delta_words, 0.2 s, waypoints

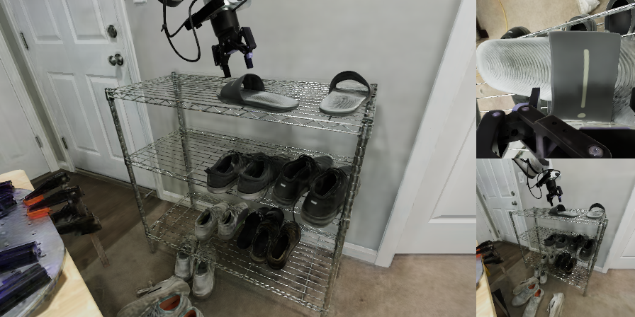R 0 121 758, 25 93 -27, -69 37 62, 88. Camera 342, -1 47 88, 100 3 0

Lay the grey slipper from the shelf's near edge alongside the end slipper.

R right 8 down 15 near 1 tipaway 1
